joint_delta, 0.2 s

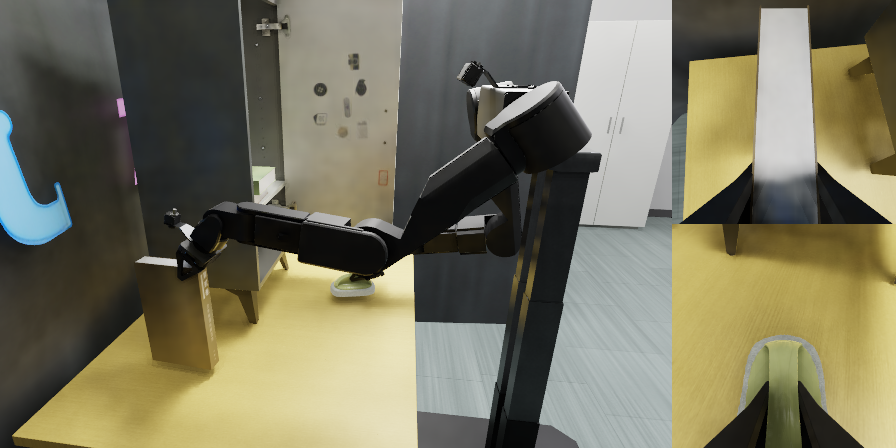R joints 13 4 -11 -89 0 25 22, 360 -232 76, 79 20 -58, 25 -97 1, 20. L joints 51 -2 -10 45 8 -1 -59, 698 164 263, 59 -7 -80, -12 -99 -1, 35. Camera 242 985 698, 13 -93 -34, -99 -14 0

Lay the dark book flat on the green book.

R501500496493492502505493 L503497503508502499503495
